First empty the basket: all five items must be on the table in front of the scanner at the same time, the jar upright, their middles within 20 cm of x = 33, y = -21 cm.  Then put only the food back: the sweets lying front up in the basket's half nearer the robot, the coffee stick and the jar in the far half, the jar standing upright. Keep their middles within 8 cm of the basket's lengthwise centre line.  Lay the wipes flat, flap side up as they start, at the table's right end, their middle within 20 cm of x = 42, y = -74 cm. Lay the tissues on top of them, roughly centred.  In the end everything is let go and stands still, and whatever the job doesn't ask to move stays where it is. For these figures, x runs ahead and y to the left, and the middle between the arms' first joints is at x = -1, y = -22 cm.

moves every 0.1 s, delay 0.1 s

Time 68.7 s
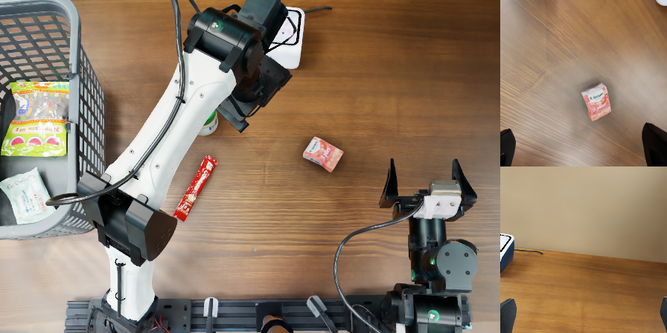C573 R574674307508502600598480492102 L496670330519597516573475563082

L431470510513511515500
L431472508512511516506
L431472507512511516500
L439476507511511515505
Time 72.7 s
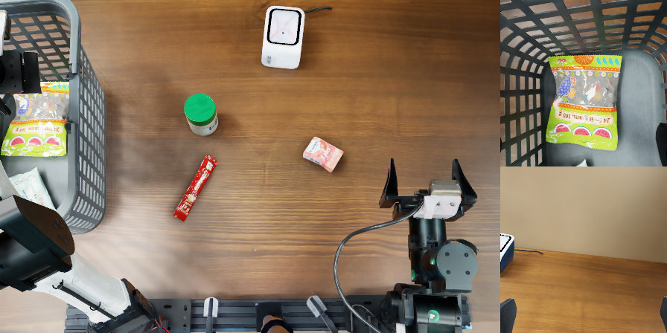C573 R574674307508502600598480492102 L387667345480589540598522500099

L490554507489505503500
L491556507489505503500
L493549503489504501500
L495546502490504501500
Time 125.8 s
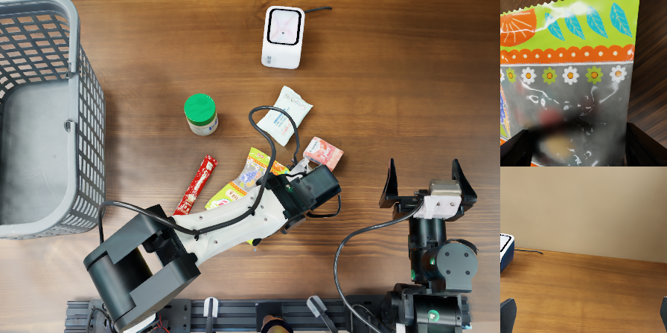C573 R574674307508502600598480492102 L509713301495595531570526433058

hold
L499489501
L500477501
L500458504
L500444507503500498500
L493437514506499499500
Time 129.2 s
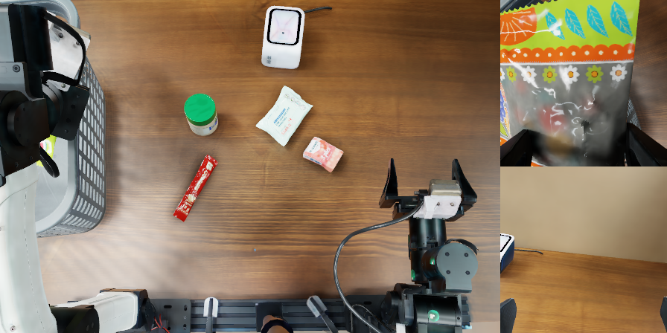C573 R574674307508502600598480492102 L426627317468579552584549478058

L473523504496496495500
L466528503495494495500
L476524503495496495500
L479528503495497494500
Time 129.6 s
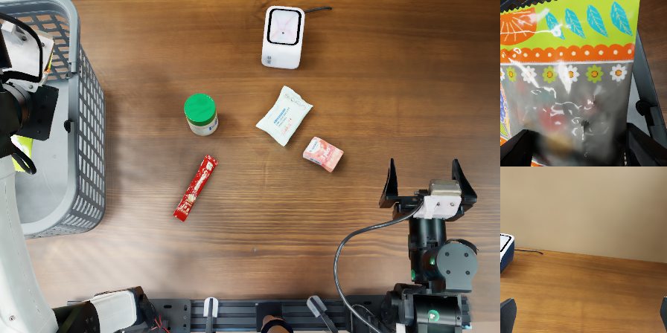C573 R574674307508502600598480492102 L415631316466581547587546485058

L478534505495496493500
L473542504494494492500
L481535504495496493500
L485539504495497493500
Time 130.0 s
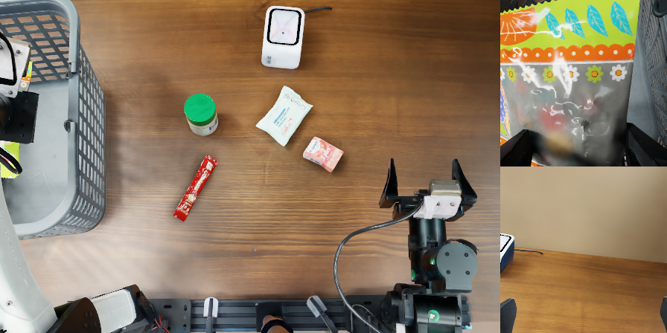C573 R574674307508502600598480492102 L406638315465584542590542491058

L486544505495497492500
L484552503493495490500
L489541502494497492500
L491544504495497492500
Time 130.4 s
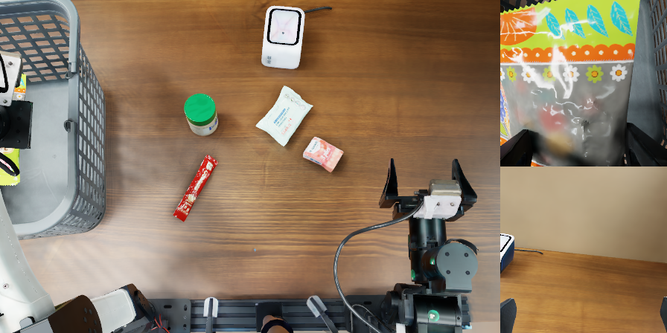C573 R574674307508502600598480492102 L400648315467587537593537495058

L491550505495496492500
L491558503493495491500
L494548502494496492500
L495549502494496492500
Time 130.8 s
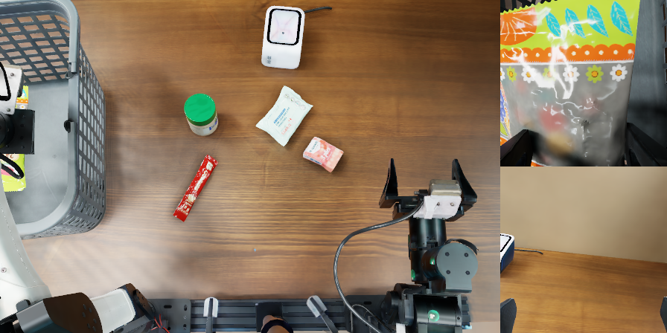C573 R574674307508502600598480492102 L397658315469589533594534498058

L495552502494495492500
L494560501493494492500
L496551500493495493500
L498551498493495493500
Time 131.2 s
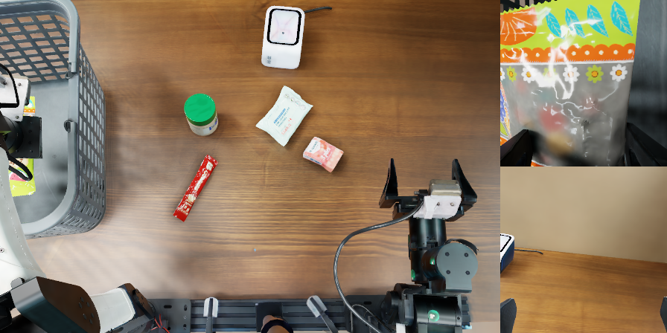C573 R574674307508502600598480492102 L394670316471591529595530501058

L497552498494494494500
L496560496493493494500
L498552494493494494500
L499552492493495495500
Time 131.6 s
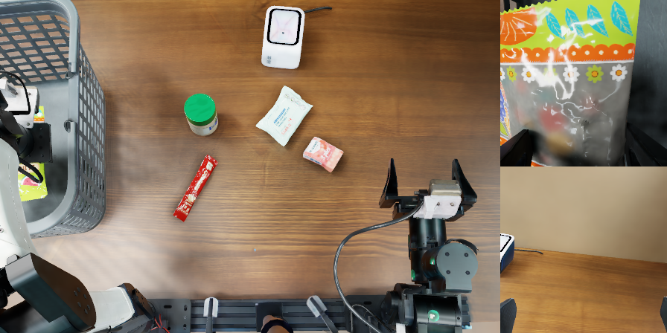C573 R574674307508502600598480492102 L393682316472593525596528504058

L498549492494495497500
L499551490493495497500
L500543489493496496500
L500537490494496497500
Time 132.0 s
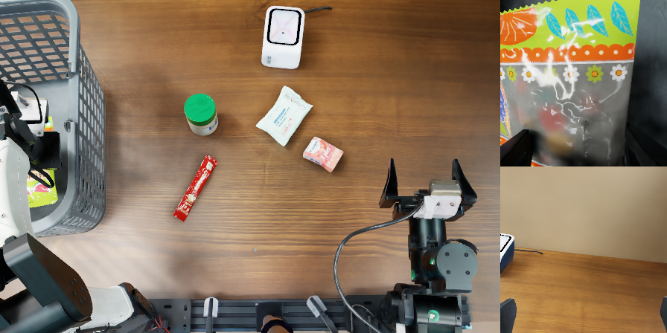C573 R574674307508502600598480492102 L393693316472594522596527506058

L500534492495496498500
L501536491495497497500
L502535490494497497500
L502532490495498497500
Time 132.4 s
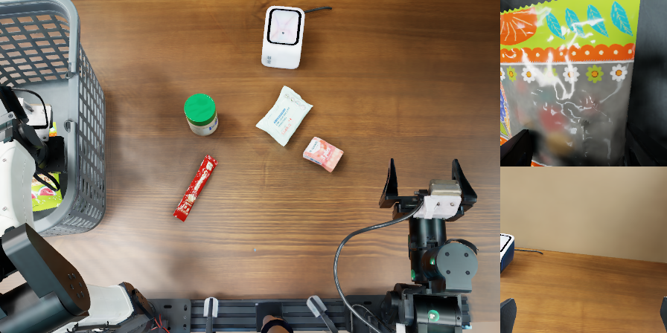C573 R574674307508502600598480492102 L392698315472594521596527508058

L502526491495498497500
L502525491495498497500
L502526491495498497500
L502529491495498497500
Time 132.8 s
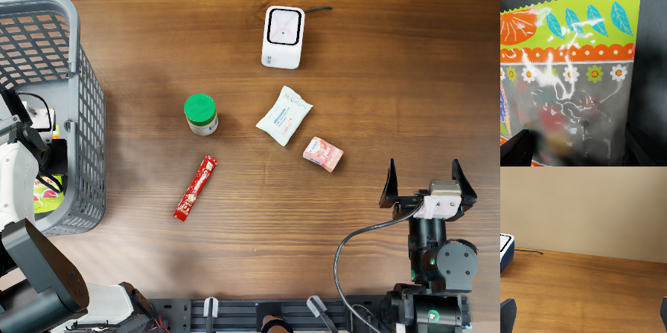C573 R574674307508502600598480492102 L392701315472594521596527508058

L502530490495498497500
L502527490495498497500
L502523490495498497500
L502520491496498497500
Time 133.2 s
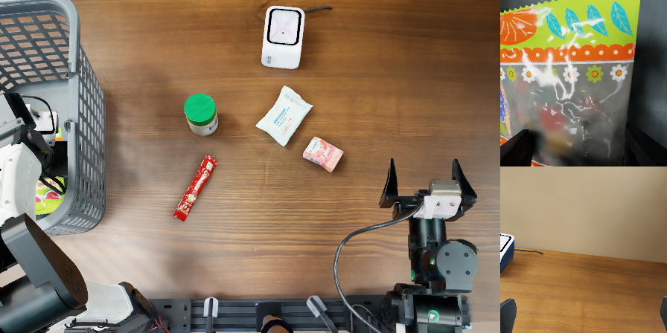C573 R574674307508502600598480492102 L392703315472594520596527508058

L502519491496498497500
L502519491496498497500
L502519491496498497500
L502516492496499497500
L501510496
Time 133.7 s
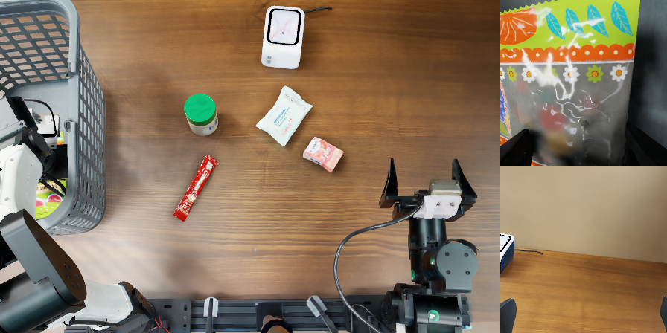C573 R574674307508502600598480492102 L392707313473595517596526509058

L500504499
hold
hold
hold
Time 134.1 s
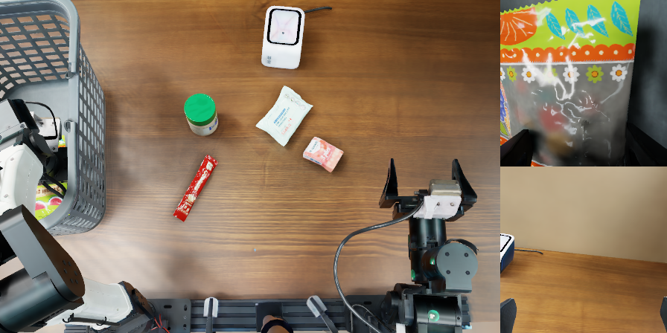C573 R574674307508502600598480492102 L392708313474595516596525509058

L501500500500500500524
L501500500500500500524
L501500501500500500513
hold
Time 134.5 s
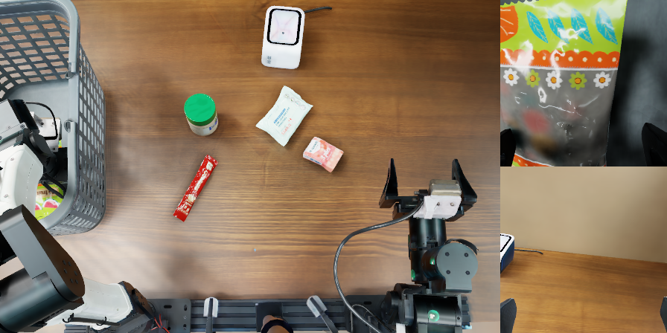C573 R574674307508502600598480492102 L392708313474595516596525509081

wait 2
L501491500
L501481501
L500463502
L498447506503500501500
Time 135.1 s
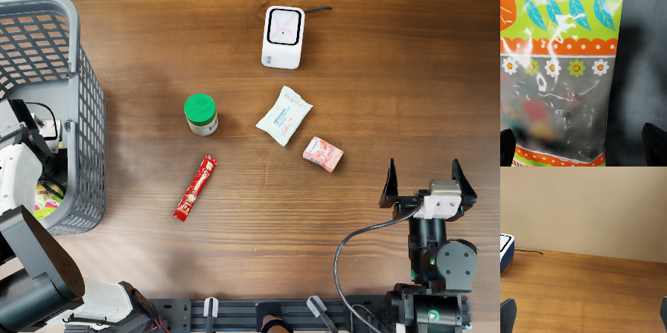C573 R574674307508502600598480492102 L393708311476596512597523508081

L495451511506500503500
L495465511508500504500
L498481506505500502500
L500488504503501501500
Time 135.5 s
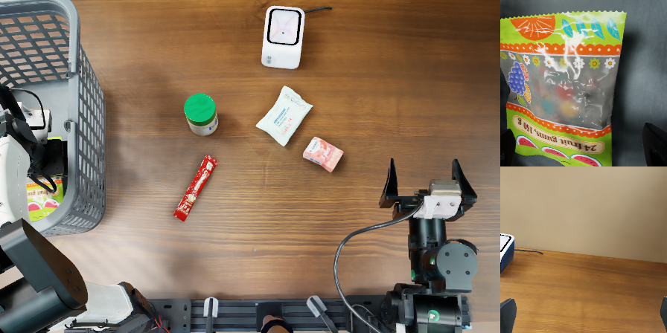C573 R574674307508502600598480492102 L392698312475596514597524509081

L500488504503501501500
L500488504503501501500
L500488504503501502500
L499490504503500502500
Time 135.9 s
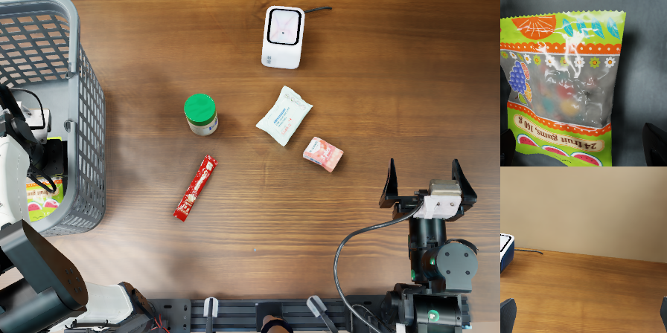C573 R574674307508502600598480492102 L392697312475596514597524509081

L499494502
hold
hold
hold
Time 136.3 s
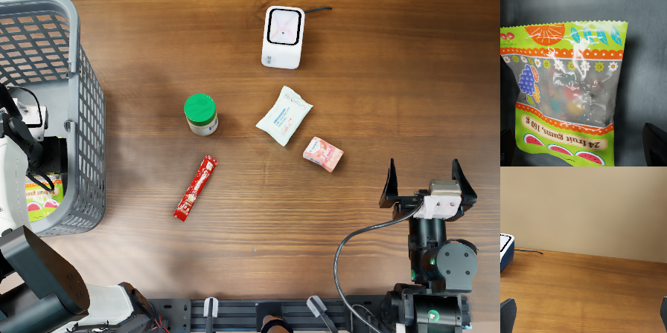C573 R574674307508502600598480492102 L392695313473595516596525509081

R499501502496500502500 L499489500501501500500
R497501504493500504500 L497477501503502499500
R495500506489501505500 L496463503506503500500
R496494507490502507500 L495456504508504500500
R498492507490504507500 L495457503507505500500
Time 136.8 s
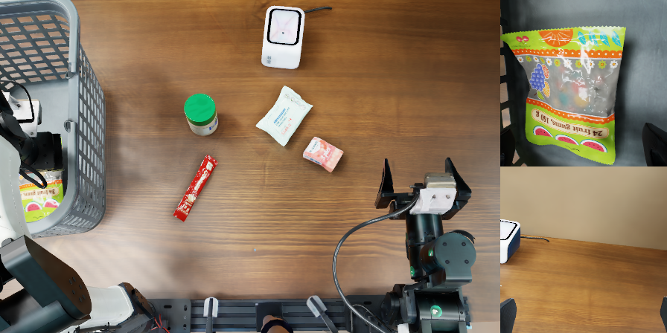C573 R572677309506513599598482497102 L392687313474595519596525509081

R499493508490505507500 L498459503507505500500
R498493509490505507500 L501460503507506500500
R498493510491505508500 L503459502507506499500
R499493508494505506500 L501469502506505500500
